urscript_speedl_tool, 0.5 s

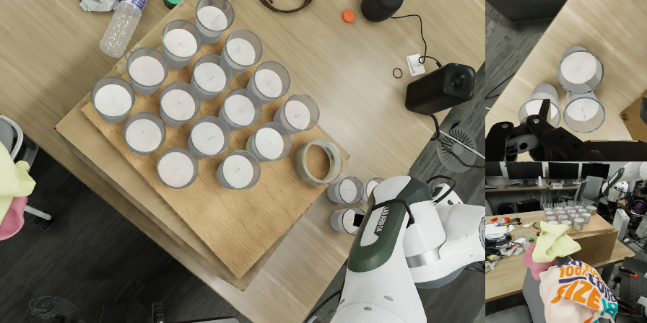R 552 935 -4, 0 100 7, -100 -1 2, 80. Camera 1114, 25 96 12, 97 -26 0

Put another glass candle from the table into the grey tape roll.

speedl(in_tool([0.023, 0.017, 0.078, 0.00, 0.00, 0.00]), a=5)
rq_move(0)
